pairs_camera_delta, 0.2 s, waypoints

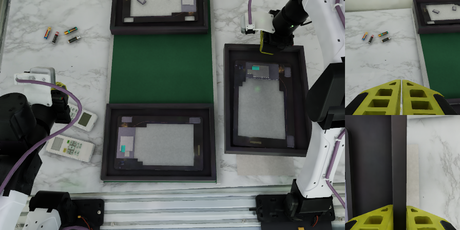R 249 -187 826, -23 34 91, 5 -93 36, 11. L -270 -68 713, 8 -69 72, 100 7 -4, 0. Camera 856, -3 -30 -95

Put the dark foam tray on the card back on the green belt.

R: position x=-8 y=+3 z=-16 rotation rx=-0.7 ry=+3.8 rz=+11.9 grip=-11 | L: position x=+0 y=+0 z=+0
